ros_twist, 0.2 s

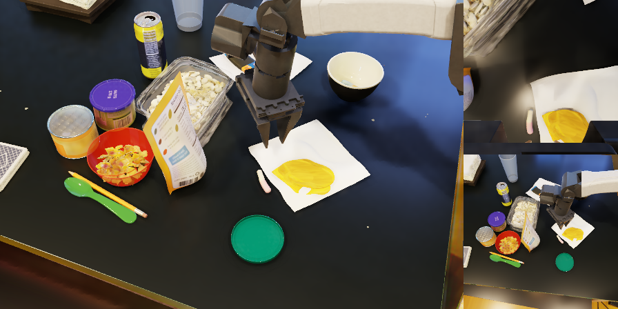R 414 -17 90, 8 -9 -99, -78 -62 0, 27. Camera 316 539 712, 19 -62 -76, -95 -30 0

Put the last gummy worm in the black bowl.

twist: {linear: {x: 0.013, y: 0.042, z: -0.026}, angular: {x: 0.01, y: -0.03, z: -0.01}}
gripper: {position: 0.027}
